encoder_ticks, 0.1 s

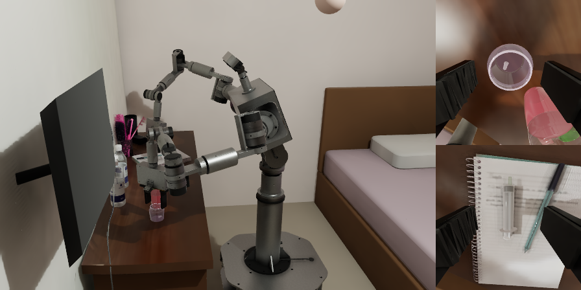R joints 41 31 -29 -94 99 61 24, 609 -343 95, 12 8 -99, 53 -85 0, 71. L joints -13 46 -14 -101 -85 90 -133, 583 258 81, -1 0 -100, 80 -61 -1, 72. Base. Camera 497 1689 848, -11 -93 -34, -99 12 0
2511,2397,1716,982,3171,2738,2319,71,1905,2571,1892,894,1086,3070,532,72,0,0,2048

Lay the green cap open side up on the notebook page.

2511,2397,1716,982,3171,2738,2319,72,1889,2570,1884,894,1071,3087,531,72,0,0,2048
